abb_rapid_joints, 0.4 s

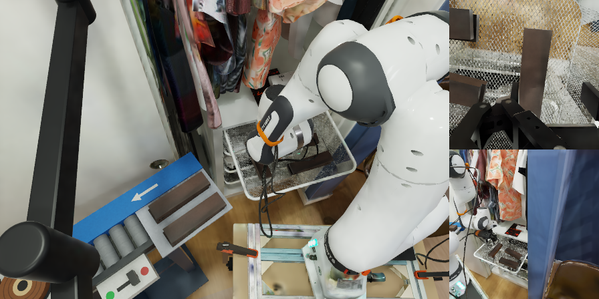R joints 29 20 -1 -154 -1 174 5, 194 -342 -9, 1 1 -100, 91 42 2, 68. Camera 322 146 968, 1 -45 -89, -100 -2 0
MoveAbsJ [29.5,19.9,-1.0,-153.9,-0.9,173.6,4.7], vmax, fine, tool0;
g_MoveTo 68.2;

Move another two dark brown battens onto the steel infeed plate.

MoveAbsJ [30.2,32.9,-2.0,-147.5,0.0,180.4,7.7], vmax, fine, tool0;
g_MoveTo 67.9;
